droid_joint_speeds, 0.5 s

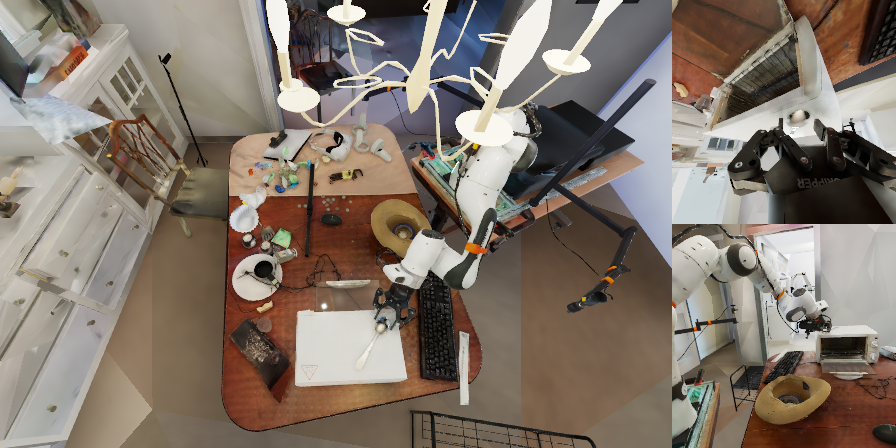R joints 39 50 -6 -86 44 180 -37, 739 432 221, 60 35 -72, -50 86 0, 58. Camera 991 578 1195, -24 -49 -84, -90 43 0

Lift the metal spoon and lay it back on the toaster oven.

[0.00, 0.00, 0.00, 0.00, 0.00, 0.00, 0.00, 0.35]
